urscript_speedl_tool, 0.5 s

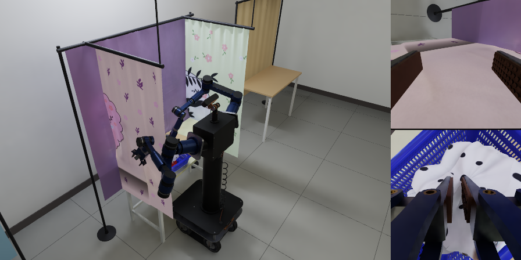R -242 1456 1978, -44 90 -6, -7 4 100, 9. L -438 1366 1677, -45 82 36, -66 -58 48, 75. Camera 1625, 0 55 84, 100 0 0

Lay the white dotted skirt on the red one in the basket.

speedl(in_tool([-0.007, -0.002, 0.016, 0.00, 0.00, 0.00]), a=5) # right
rq_move(255) # right
speedl(in_tool([0.000, 0.000, 0.000, 0.00, 0.00, 0.00]), a=5) # left
rq_move(1) # left
